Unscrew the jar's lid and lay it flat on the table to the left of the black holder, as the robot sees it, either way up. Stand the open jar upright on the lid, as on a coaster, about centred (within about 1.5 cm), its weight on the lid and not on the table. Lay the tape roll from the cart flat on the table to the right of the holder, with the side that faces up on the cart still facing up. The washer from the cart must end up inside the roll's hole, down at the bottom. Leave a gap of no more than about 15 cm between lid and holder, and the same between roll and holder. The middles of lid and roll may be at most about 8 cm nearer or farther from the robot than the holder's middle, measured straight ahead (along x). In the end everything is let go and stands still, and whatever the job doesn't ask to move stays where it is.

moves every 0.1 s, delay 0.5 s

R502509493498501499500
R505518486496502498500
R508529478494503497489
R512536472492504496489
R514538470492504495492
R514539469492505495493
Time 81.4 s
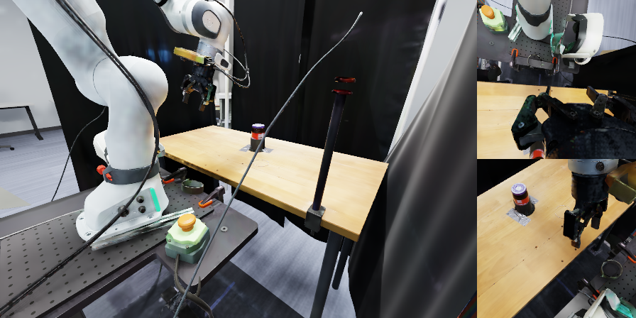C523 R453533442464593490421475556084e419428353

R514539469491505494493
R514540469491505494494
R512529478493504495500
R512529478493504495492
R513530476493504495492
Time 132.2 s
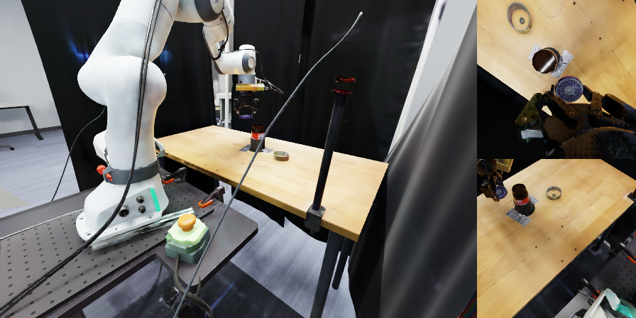C523 R509559525500600499400501501067e461452422

R489547520501519500490
R493553518502514500490
R498542515502510499490
R500543514502508499490
R501542513503506499490
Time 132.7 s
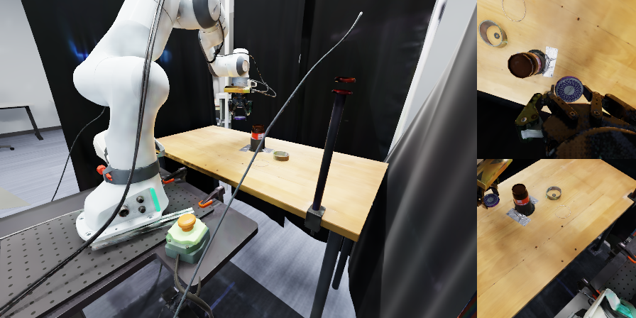C523 R501563531500600499406500535067e459456427

R501543513503505499490
R501538512503504499490
R501535511503504499490
R501529511503503499490
R500525511503503498490
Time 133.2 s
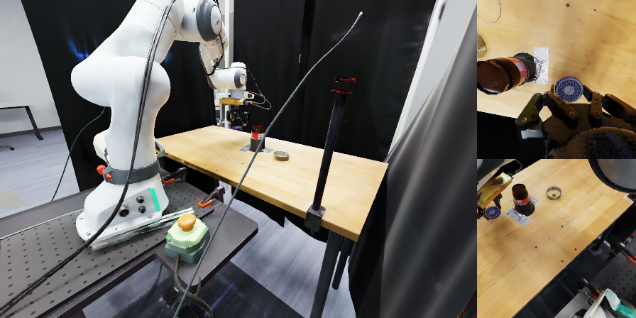C523 R498578534499600497411500546067e459463433

R500522511502503498490
R500517510502503498490
R501515510502504498490
R502514509503504498490
R503513509503504498490
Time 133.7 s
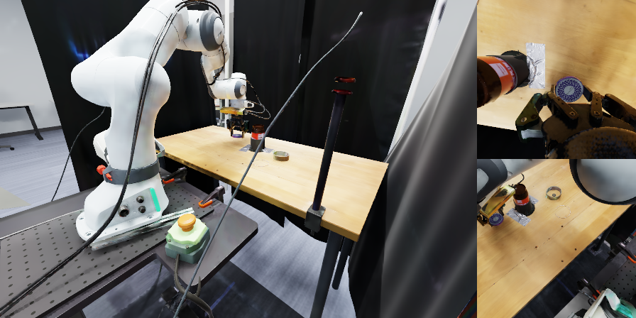C523 R497590534499600498411500546067e460469436

R502514508502503499490
R502514508502503499490
R502513508502503499490
R501512508502503499490
R501510508503503498490
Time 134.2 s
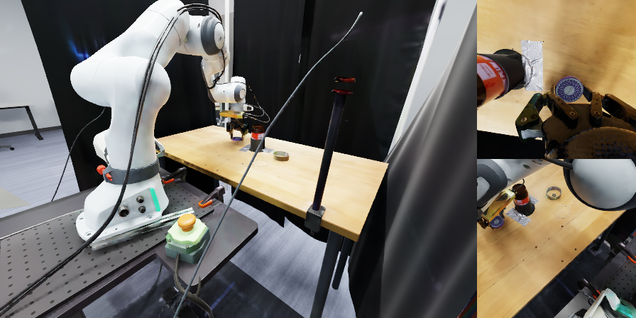C523 R497594535499600498411500546067e460472438

R501509508503503498490
R501508507503503498518
R501507506502503499518
R501506506502503499518
R501506506502503499511
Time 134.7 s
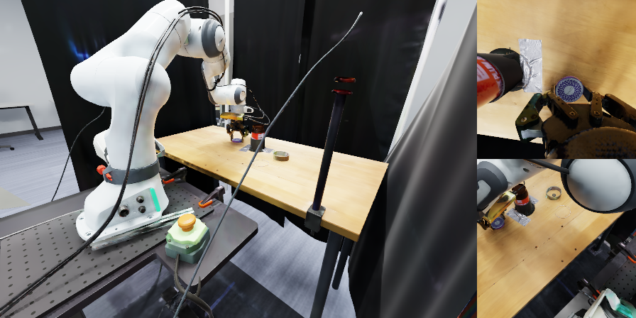C523 R497597535499600497412500547067e461474438

R501506506502503499500
R500505504
R500503503
hold
hold
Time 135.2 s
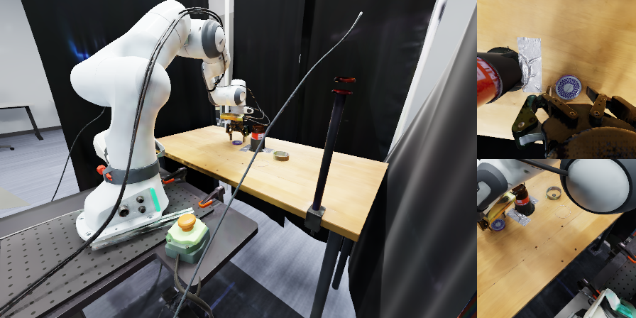C523 R497598536499600498412500547084e461475439

R501498500
hold
hold
hold
hold
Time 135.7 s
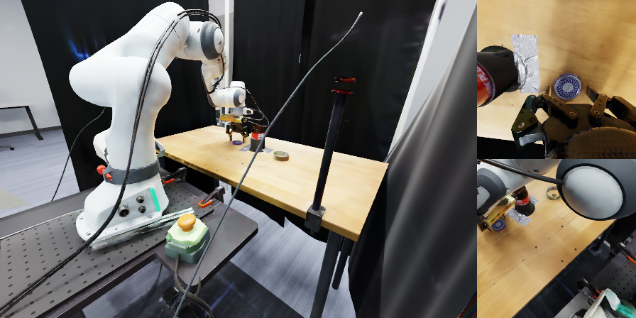C523 R497599537500600500413500549084e460476440

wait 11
R499488498
R499476498
R500454497
R501435496
R504423490
R507418485
R515423474
R523430465
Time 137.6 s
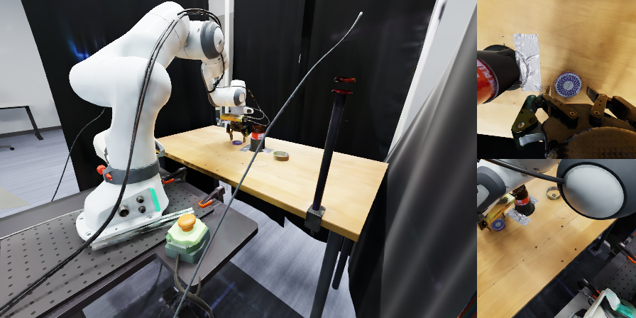C523 R498597538500600500413500549084e460474439

R528449459
R530466456
R529479456
R519489467
R519494468
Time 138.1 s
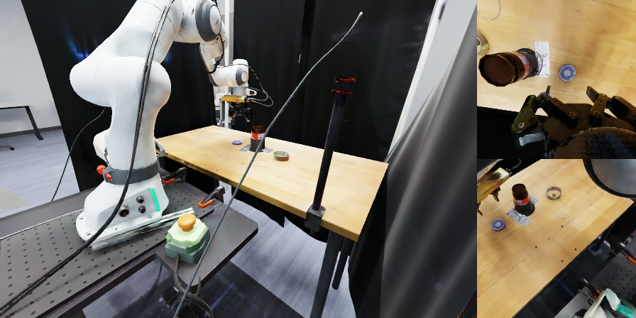C523 R502571536501600501414500550084e458462433

R521495468
R526496465
R528498465
R528501467
R519510477
